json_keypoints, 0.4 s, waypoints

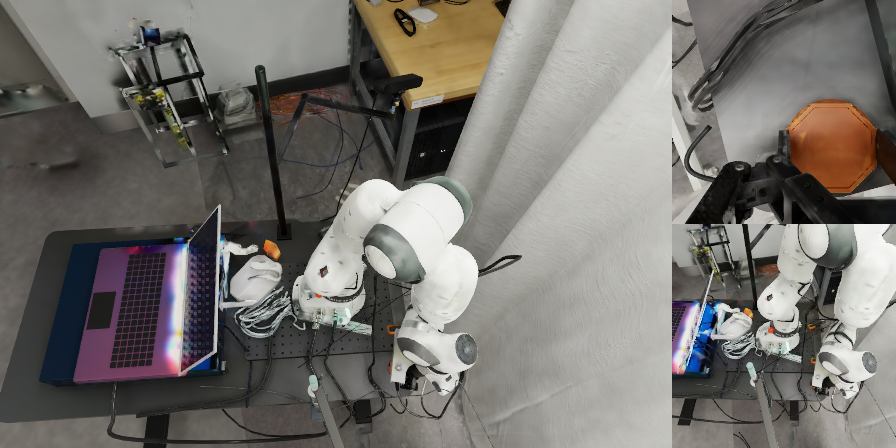R 157 -216 16, -32 8 -94, 23 97 1, 63. Camera -46 -470 1351, 3 49 -87, 100 -6 0
{"arm": {"points": [195.5, -226.2, 129.3, 147.7, -256.8, 15.7, 167.0, -176.1, 16.2]}}

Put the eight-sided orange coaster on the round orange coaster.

{"arm": {"points": [194.5, -226.1, 129.5, 145.1, -263.8, 15.7, 168.2, -168.4, 16.5]}}
